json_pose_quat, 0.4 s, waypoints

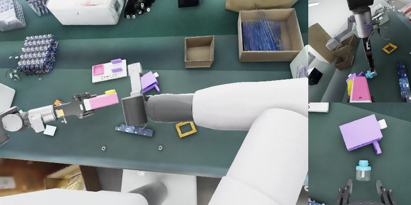R 386 -44 65, 37 7 -93, 18 -98 0, 50. L 363 153 143, 37 -88 -31, -81 -14 -57, 40. Camera 152 -204 737, 33 19 -92, 6 -98 -18
{"right": {"position": [0.386, -0.044, 0.065], "rotation": [0.018, -0.977, -0.088, -0.192], "gripper": 0.050}, "left": {"position": [0.363, 0.153, 0.143], "rotation": [0.157, 0.497, -0.637, 0.568], "gripper": 0.040}}

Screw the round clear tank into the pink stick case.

{"right": {"position": [0.385, -0.044, 0.065], "rotation": [0.019, -0.978, -0.087, -0.191]}, "left": {"position": [0.360, 0.153, 0.141], "rotation": [0.367, 0.709, -0.391, 0.457], "gripper": 0.028}}
